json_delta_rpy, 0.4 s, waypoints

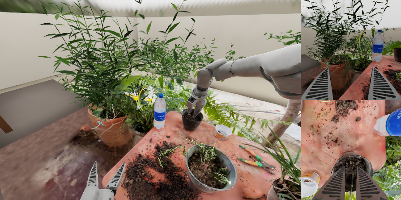R 701 -262 149, 24 -2 -97, 73 67 16, 30. L 357 209 137, 99 0 -14, 0 -100 0, 119. Base. Camera 49 24 685, 84 0 -54, 0 -100 0

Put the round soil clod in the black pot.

{"right": {"position": {"x": -33.5, "y": 87.2, "z": 32.7}, "rotation": {"roll": 10.1, "pitch": 4.9, "yaw": -10.1}, "grip": 0.26}, "left": {"position": {"x": -0.1, "y": 0.0, "z": 0.1}}}
